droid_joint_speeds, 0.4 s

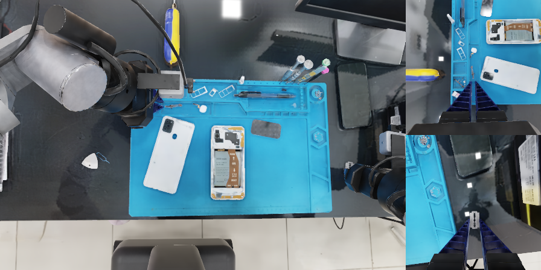R joints 2 -62 11 -109 -49 66 -60, 294 -410 10, 28 -3 -96, -13 -99 0, 24. L joints -64 38 -65 -67 91 55 145, 433 30 36, 1 -50 -87, -100 -2 0, 10. Camera 301 11 693, 10 -11 -99, 1 -99 11

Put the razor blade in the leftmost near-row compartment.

[0.00, 0.00, 0.01, -0.01, 0.04, 0.00, 0.03, 0.66, 0.00, 0.00, 0.00, 0.00, 0.00, 0.00, 0.00, 0.91]
